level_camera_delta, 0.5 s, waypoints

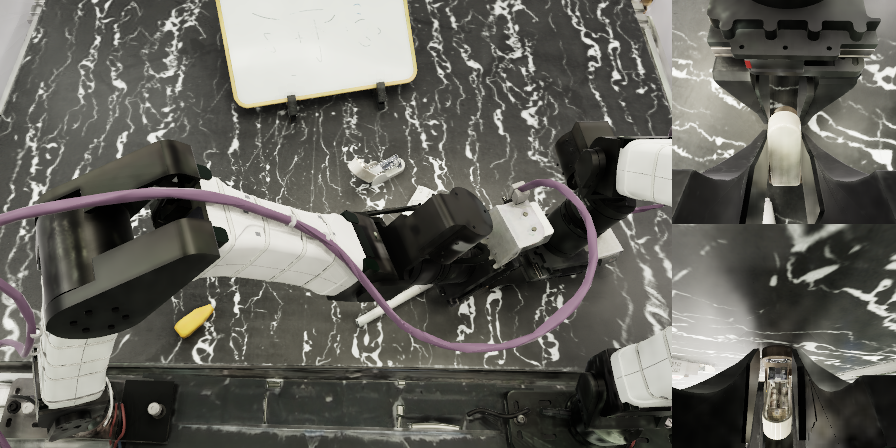R 227 694 295, -30 95 -8, 30 1 -96, 26. L 196 664 285, 78 57 27, 32 1 -95, 22. Camera 707, 1 88 47, 100 -1 0

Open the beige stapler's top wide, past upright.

R509503504501499495474 L479475493507505477497
